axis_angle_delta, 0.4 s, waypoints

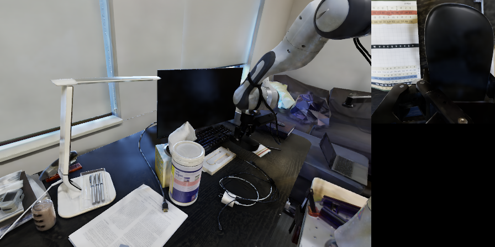R 472 -327 63, -1 -1 -100, 28 96 -1, 67. Camera 236 543 564, 51 -73 -45, -79 -61 9

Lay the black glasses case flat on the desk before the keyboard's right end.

position: 1.2 -0.4 -0.1; rotation: 0.47 -0.48 0.74 1.5; gripper: 2.6
